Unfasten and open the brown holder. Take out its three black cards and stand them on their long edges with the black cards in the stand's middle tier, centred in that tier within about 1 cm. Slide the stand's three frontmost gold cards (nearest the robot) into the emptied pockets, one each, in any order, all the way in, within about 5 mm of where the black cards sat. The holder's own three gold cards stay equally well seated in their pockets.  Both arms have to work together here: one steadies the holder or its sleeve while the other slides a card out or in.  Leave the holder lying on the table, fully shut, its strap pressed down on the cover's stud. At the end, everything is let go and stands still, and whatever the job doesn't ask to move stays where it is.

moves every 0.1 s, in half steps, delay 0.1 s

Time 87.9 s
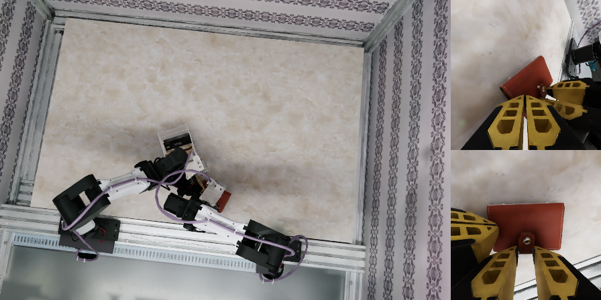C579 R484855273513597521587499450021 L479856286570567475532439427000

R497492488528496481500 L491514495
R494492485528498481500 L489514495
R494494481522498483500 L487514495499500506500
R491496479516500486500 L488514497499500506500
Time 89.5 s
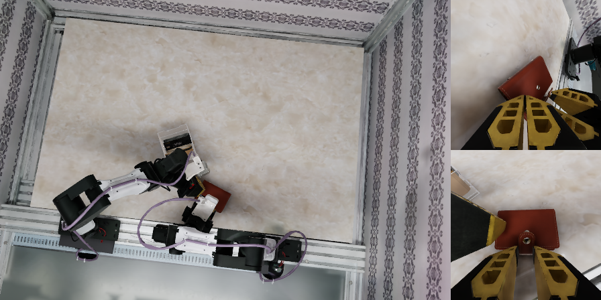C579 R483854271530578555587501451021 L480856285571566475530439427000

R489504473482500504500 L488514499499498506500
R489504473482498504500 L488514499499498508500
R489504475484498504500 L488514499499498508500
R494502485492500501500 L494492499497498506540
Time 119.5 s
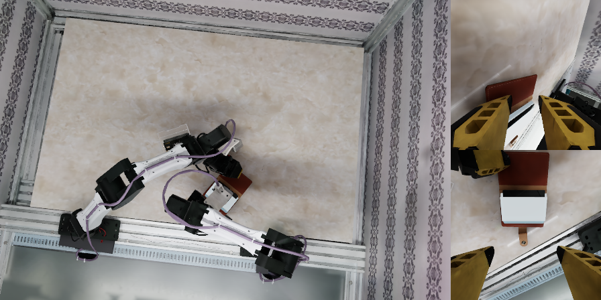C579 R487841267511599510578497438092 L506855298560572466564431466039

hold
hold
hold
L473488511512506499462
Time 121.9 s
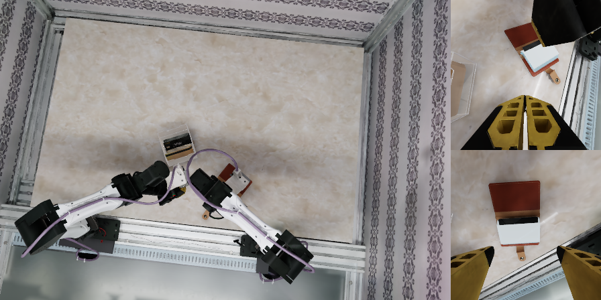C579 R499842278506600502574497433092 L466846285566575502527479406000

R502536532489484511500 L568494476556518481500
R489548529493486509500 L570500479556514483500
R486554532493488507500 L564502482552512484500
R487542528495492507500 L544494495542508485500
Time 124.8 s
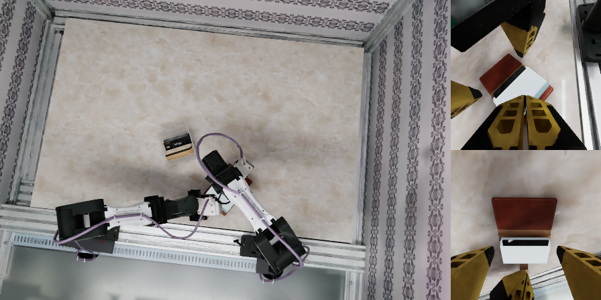C579 R501850286500600497579498439092 L492851277576563518510517402000

L498496500
L498496500
L498496500
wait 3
L496504500
L496504500
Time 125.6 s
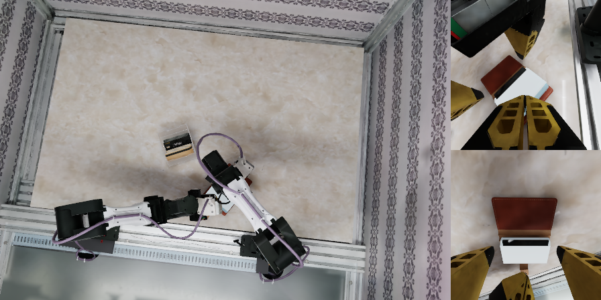C579 R501850286500600497579498439092 L492850277576562518510517402000

L496504500
L496504500
L496504500
L498510500
L498516500
L500522500
L500522500
L500528500
L498536500
L498538498
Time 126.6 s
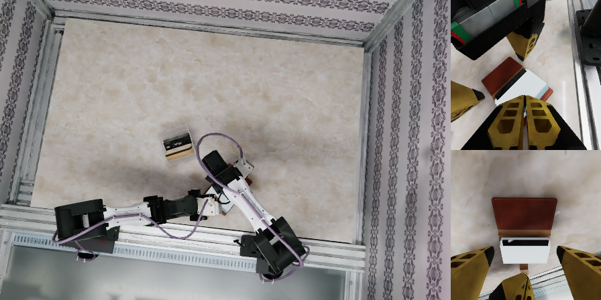C579 R501850286500600497579498439092 L492849277578560519510517402000

L496538498499500506500
L496534498499500506500
L496532500499500506500
L496532500499500508500
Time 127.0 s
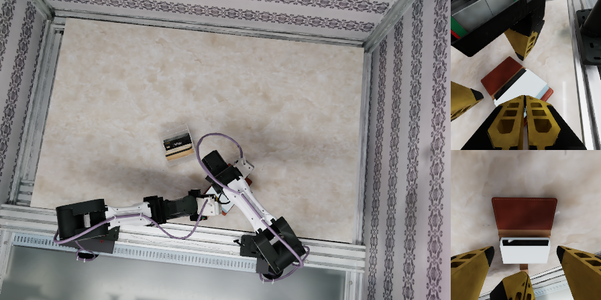C579 R501850286500600497579498439092 L492850277578560519511517402000

L496532500499500508500
L496528498499500506500
L498516500
L500504500
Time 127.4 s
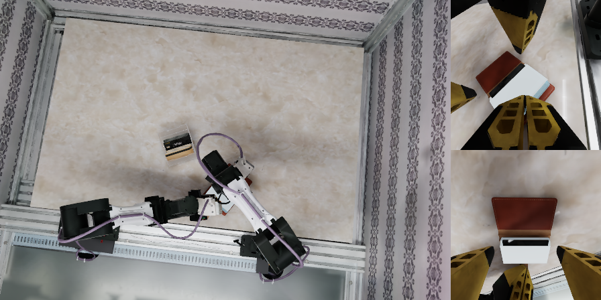C579 R501850286500600497579498439092 L492854277576562518510517402000

hold
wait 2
L500504500
L500508500
L498512500
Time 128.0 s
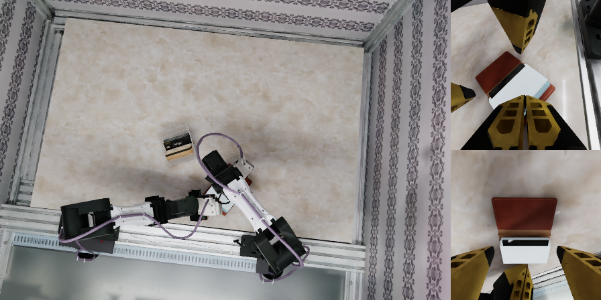C579 R501850286500600497579498439092 L492854277576562518510517402000

L498512500
L498512500
L498512500
L496514498
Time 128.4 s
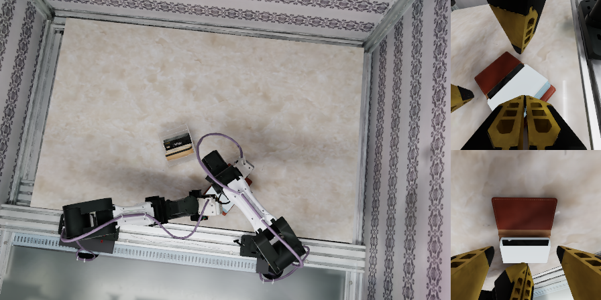C579 R501850286500600497579498439092 L492854277577561519510517402000

L494516499
L492518499
L492518499499500506500
L492520497499500506500
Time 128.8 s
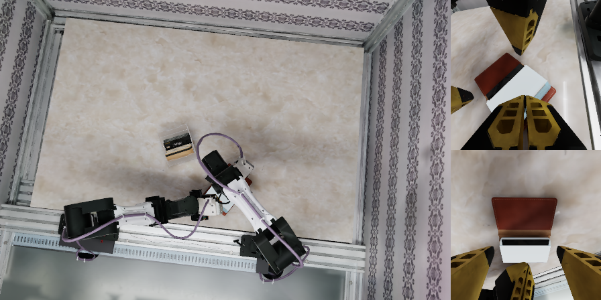C579 R501850286500600497579498439092 L493854277578560519511517402000

L490522497499500508500
L490522497499500508500
L488524499497500508500
L488526499497500508500
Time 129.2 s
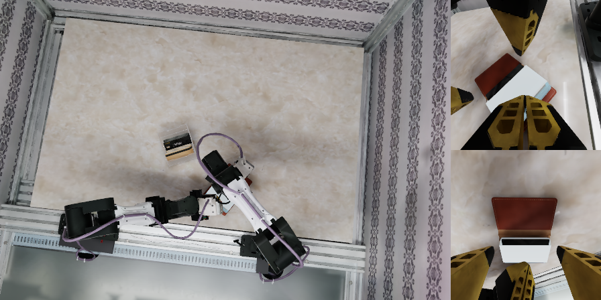C579 R501850286500600497579498439092 L493854277578559519511517402000

L488526497497500508500
L487528493497502508500
L487528495497500510500
L485528496497500510500
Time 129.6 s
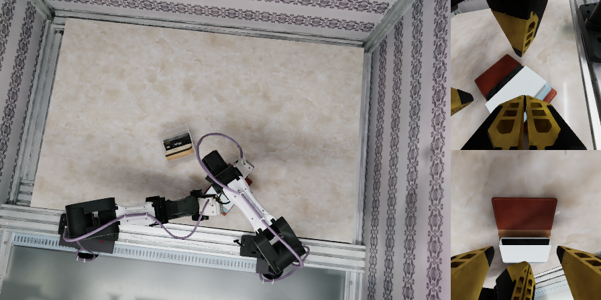C579 R501850286500600497579498439092 L494854277579559519511517402000

L485530496497500510500
L485530496497500510500
L485532496497500510500
L483530496497500512500
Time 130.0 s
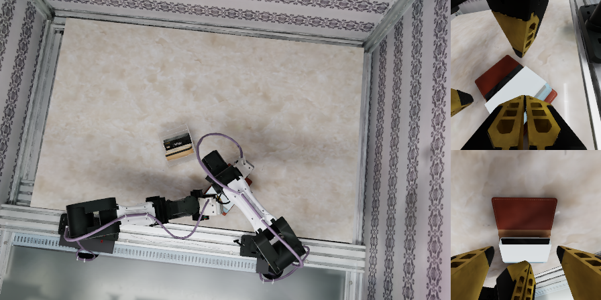C579 R501850286500600497579498439092 L494854277579558519511517402000

L483530496497500512500
L481530496495500513500
L481530496495500513500
R504508503 L481530494495502513500
R509516507 L483530494497502512500
R509518509 L483530494497502512500
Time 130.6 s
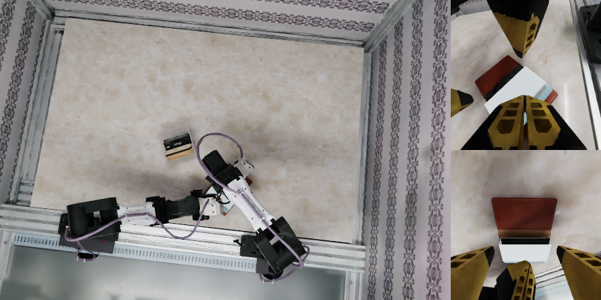C579 R502850287500600496579498438092 L494854277579558519511517402000

R505522507 L481528494497500512500
R498524504 L481528496497500512500
R497524504 L481528496497500512500
R497524504 L481528496497500512500
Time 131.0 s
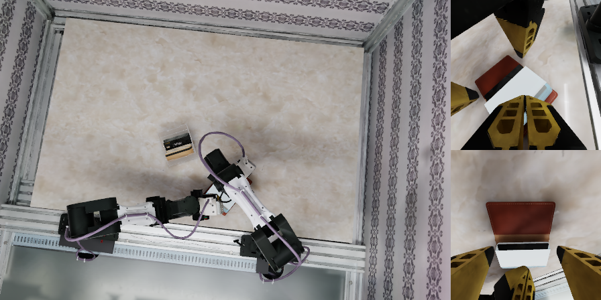C579 R503852287501600495578496438092 L494854277579558519511517402000

R497524506 L481526496497500512500
R497522504 L481526496497500512500
R497518506 L481526496497500512500
R497514506 L481526496495500513500
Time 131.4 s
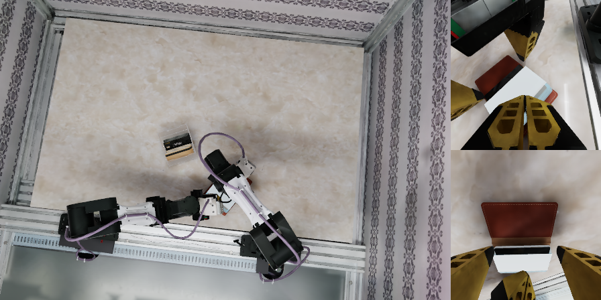C579 R503854287501600495578496438092 L494854277579558519511517402000

R495514507 L481526496495500513500
R495514507 L481526496497500512500
R495512507 L481524494497502512500
R497512504 L481524494497500512500
R497512504 L481524496497500512500
R497512504 L481524496497500512500
R497500504 L481524496495500513500
R495490505 L481524496495500513500
R495490507 L481522496497500512500
R493490509 L481522496497500512500
R493490509 L481522496497500512500
R493492509 L481520496495500513500
R493492509 L481520496497500512500
R493492507 L481520496497500512500
R493492507 L483518496497500512500
R493492507 L483518496497500512500
R495492507 L483518496497500512500
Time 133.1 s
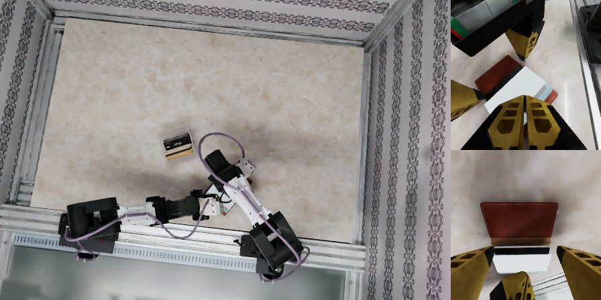C579 R503854287501600495579496438092 L494854277579558519511517402000

R495494507 L483516496497500512500
R498496504 L483514496497500510500
L483514496497500510500
L483514496497500512500
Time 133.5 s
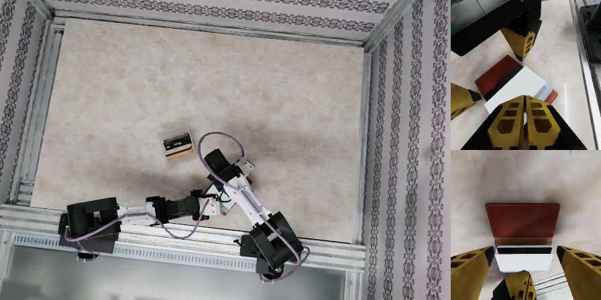C579 R502854288500600496579497439092 L494854277579558519511517402000

R498500500 L483514496497500512500
R496504502 L483512496497500510500
R496508500 L483512496497500510500
R498512500 L483512496497500510500
R502516498 L483510496497500510500
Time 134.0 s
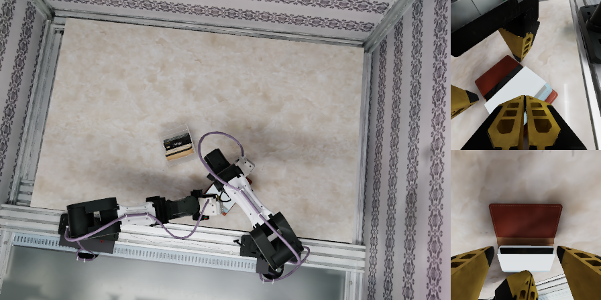C579 R502854288499600497579499439092 L494854277579558519511517402000

R503518496 L483510496497500512500
R505518493 L483510496497500512500
R507518489496502497500 L483510496497500510500
R508518487493502495500 L483510496497500510500
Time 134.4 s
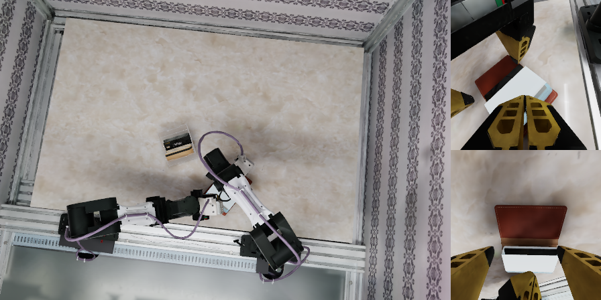C579 R501853290498600499579501439092 L494854277579558519511517402000

R508520487493502495500 L483508496497500510500
R508518487493502495500 L483508496497500512500
R508518487493502495500 L483508496497500512500
R508516487493500495500 L483508496497500510500
R505512489 L483508496497500510500
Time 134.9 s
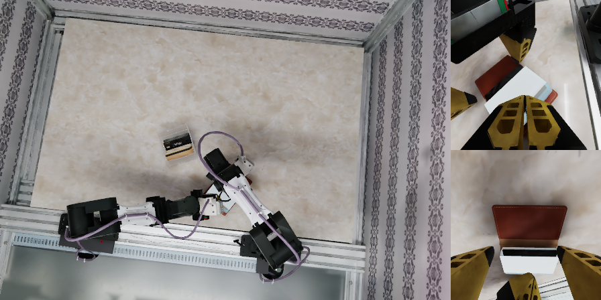C579 R501854289498600498579500439092 L494854277579558519511517402000

R505510491 L483506496497500510500
R505508491 L483506496497500510500
R505494491 L483506496497500510500
R507480491 L483506496497500512500
R507474489 L483506496497500510500
R509470489 L483506496497500510500
R507472491 L483506496497500512500
R503476496 L483506496497500512500
